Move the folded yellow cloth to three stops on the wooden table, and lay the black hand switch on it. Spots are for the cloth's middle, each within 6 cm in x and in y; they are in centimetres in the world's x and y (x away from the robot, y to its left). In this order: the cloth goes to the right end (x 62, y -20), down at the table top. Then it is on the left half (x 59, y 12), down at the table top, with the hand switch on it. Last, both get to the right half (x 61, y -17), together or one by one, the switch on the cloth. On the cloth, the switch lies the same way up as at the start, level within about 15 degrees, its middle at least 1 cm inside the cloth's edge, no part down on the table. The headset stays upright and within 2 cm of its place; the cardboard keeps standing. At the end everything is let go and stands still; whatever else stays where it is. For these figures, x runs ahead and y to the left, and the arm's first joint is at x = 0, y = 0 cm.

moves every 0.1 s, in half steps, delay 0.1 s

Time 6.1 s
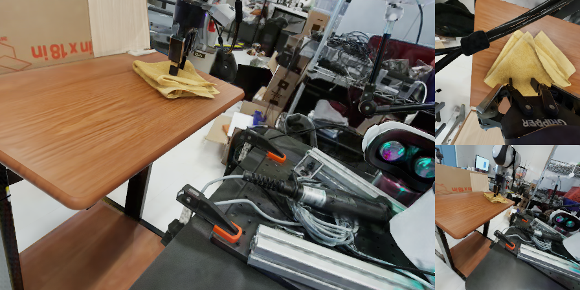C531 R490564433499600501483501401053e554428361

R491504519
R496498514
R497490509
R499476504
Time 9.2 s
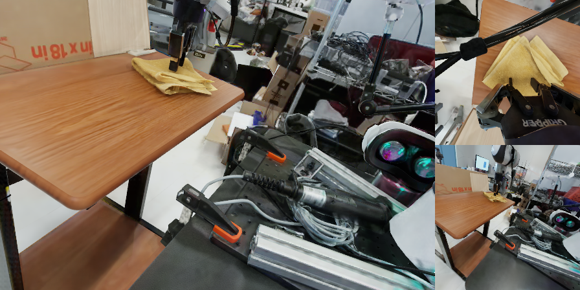C531 R489563433501600500485500401053e553429361

R456514434
R458508425
R459508414
R458508406
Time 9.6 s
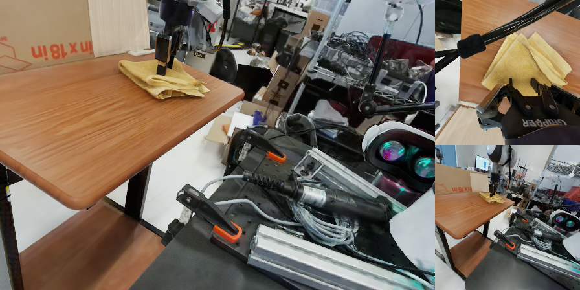C531 R482564424501600500486500401053e550428358

R460508404
R460506404
R462506403
R462506405
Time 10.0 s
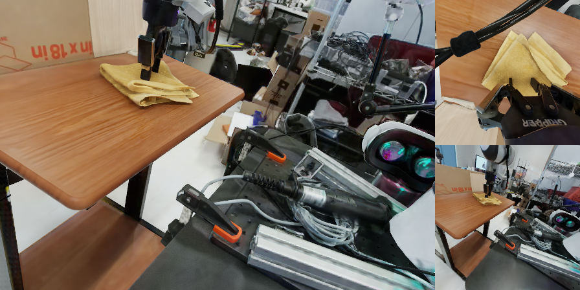C531 R476564411501600500486500401053e548426352

R460506406
R461506407
R459506408
R459506408
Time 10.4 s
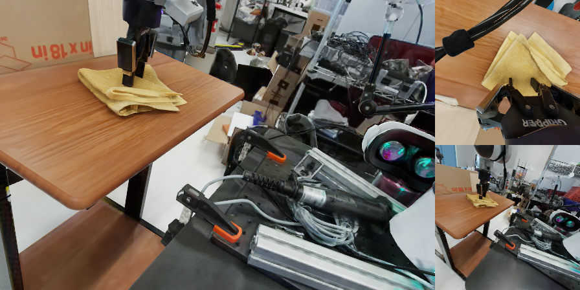C531 R469564397501600500486500401053e546425347

R459506408
R459506408
R460506410
R460506410
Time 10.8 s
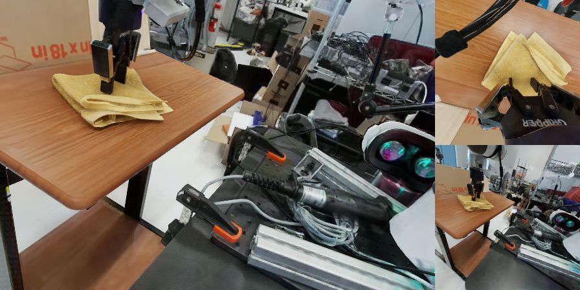C531 R463564383501600500486500401053e544424341

R458506411
R468506430
R476504451
R486490475
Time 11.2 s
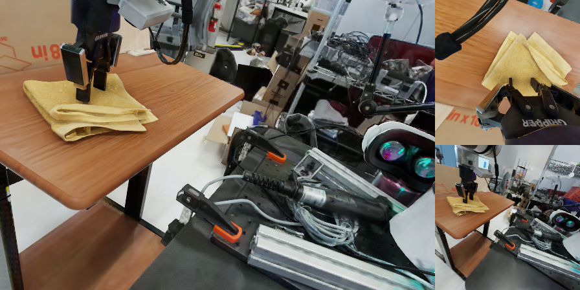C531 R458564370501600500486500401053e543424337

R491478490
R503444495
R512414492
R522406489
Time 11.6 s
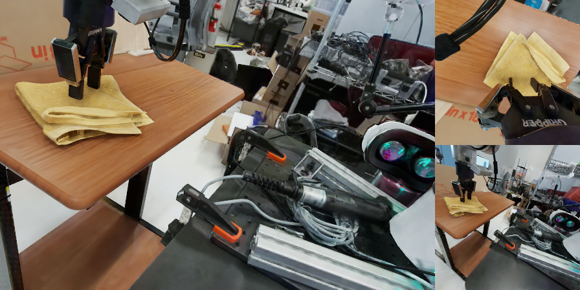C531 R456561369500600501486501401053e544423335

R529410487
R528440489
R522470491
R515494495
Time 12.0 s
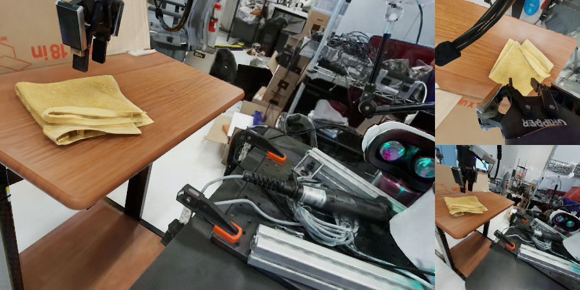C531 R458548368499600500486500401053e551416333

R510504497
R506506498
hold
hold
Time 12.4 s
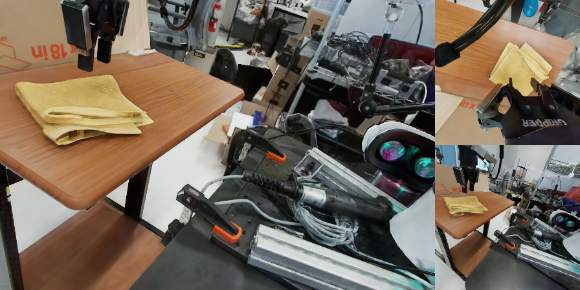C531 R460548367500600500485500401053e552415333

R496500499
R494500500
R494498502
R494498502
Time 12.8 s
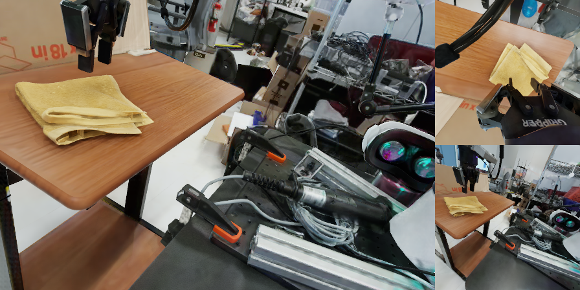C531 R460548367501600500483500401053e552415333

R495498504
R494500502
R496500501
hold
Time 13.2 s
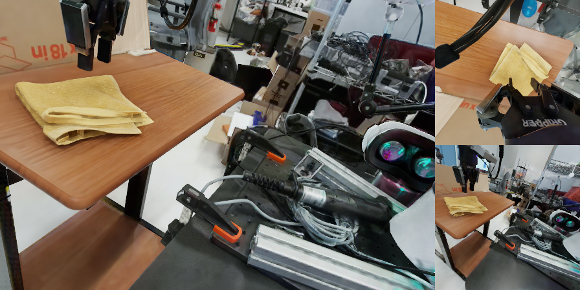C531 R460548367500600500483500401053e552415333

hold
hold
R522500495499498496521
R543496489498498492521
R570492483499498490518
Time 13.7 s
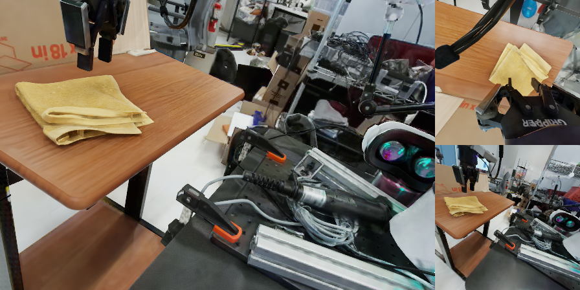C531 R461548367502600500483500401061e552415333

R591484476498498488509
R604476472498500486500
R614470469498502486500
R616468468498502486500
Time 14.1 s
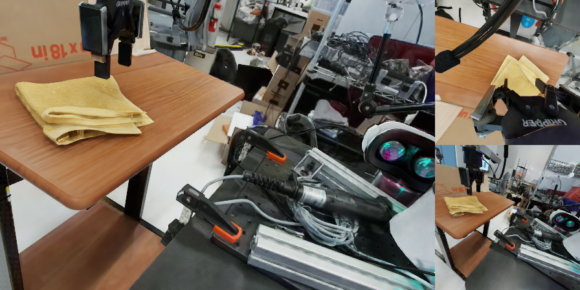C531 R470548364509600498485500401074e555412332

R618470468498502488500
R591476476500502492500
R593476475500502492500
R597478476499502490500
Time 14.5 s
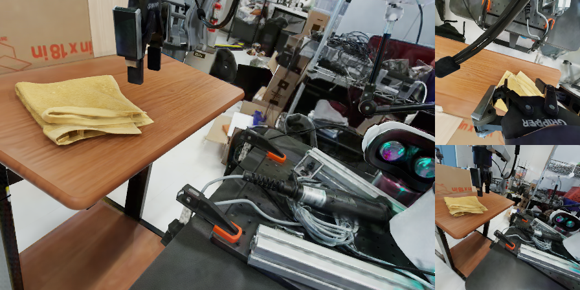C531 R483545361516599497484500401074e562408330

R609478473498502488500
R587480477498502492500
R589482477498502492500
R595482475500502492500
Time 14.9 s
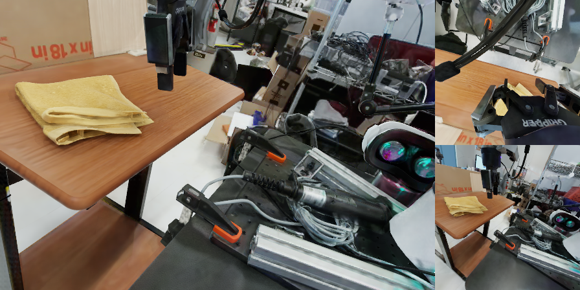C531 R495544358523597496484500401074e568404329

R606484471499502490500
R587486477500502494500
R588490475498502494500
R595492475498502492500
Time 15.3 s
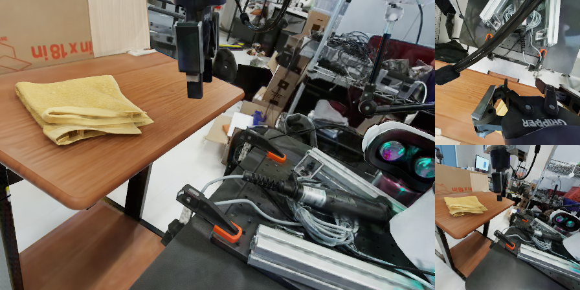C531 R506542355529596495484500401074e574402327

R606494471497502490500
R585494478498502494500
R587498475499502496500
R592502473498504494500
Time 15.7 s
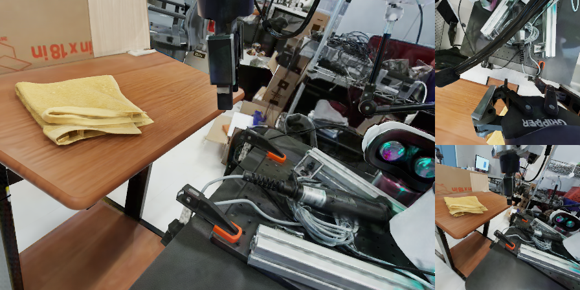C531 R517542352534594494484500401074e579400325

R606506469500504492500
R585504476
R585506476499502496500
R588510475499502496500
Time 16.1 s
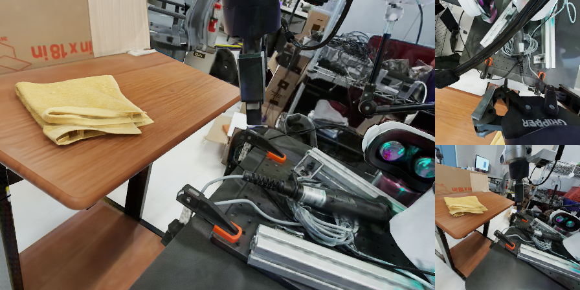C531 R528544349539592494484500401074e584399324

R601514473499502496500
R581510477
R576514476497502499500
R571516478
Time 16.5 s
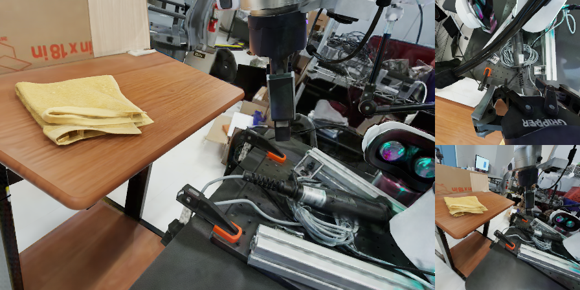C531 R540546346543590493484500401074e588398323

R569520479498502501500
R561520481
R552518484
R536512489500504506500
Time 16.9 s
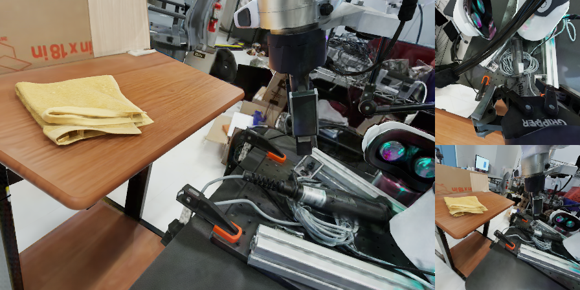C531 R548548344546588493484500401074e591398322

R532510490500504506500
R529510491500504506500
R528512489
R528512489
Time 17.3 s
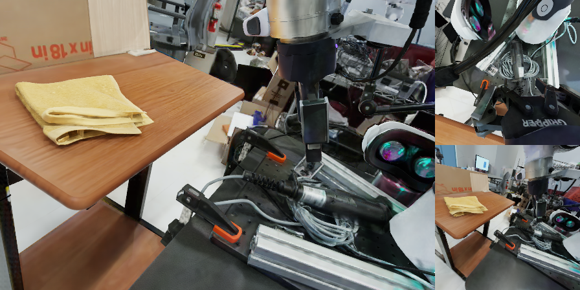C531 R552549343547588492483500401074e593397322

R528512489499502504500
R528512489
R523510493
R517510495500502506500
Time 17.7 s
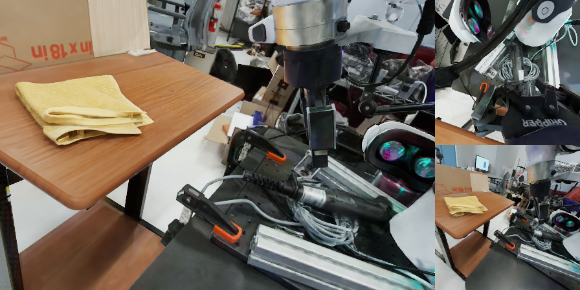C531 R555550342548588492484500401074e593397322

R513508494500502506500
R511506495500504506500
R511506495500504506500
R511506495500502506500
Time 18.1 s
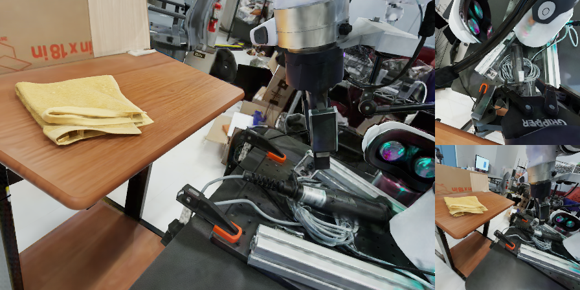C531 R555551342548588492483500401074e593397322

R509504495500502506500
R507502496
R503498497
hold
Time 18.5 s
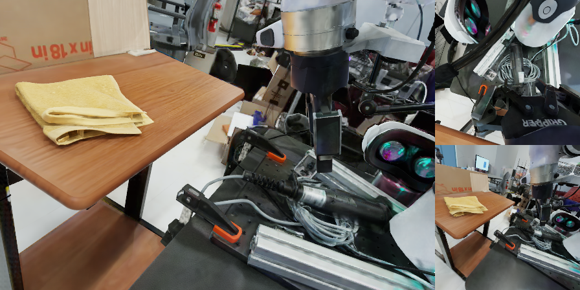C531 R557551341545589491482500402074e595397321

hold
hold
hold
hold
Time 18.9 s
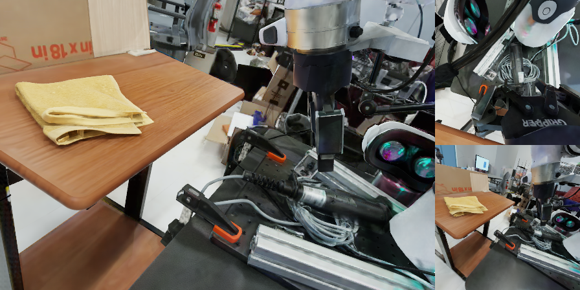C531 R557551341544589492482500402074e596397321

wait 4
R510520499
R520538498
R532560496
R542576493
R542576493
R539572496
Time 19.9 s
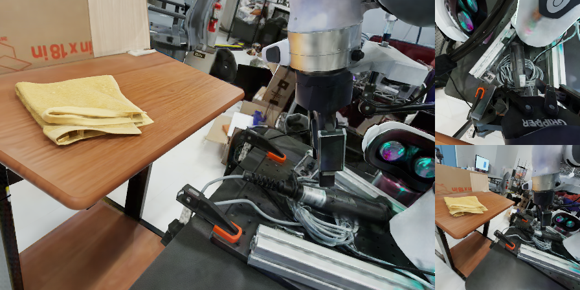C531 R561558340544590492484499401074e591398323

R527556500
R520542502
R514532504
R512526505
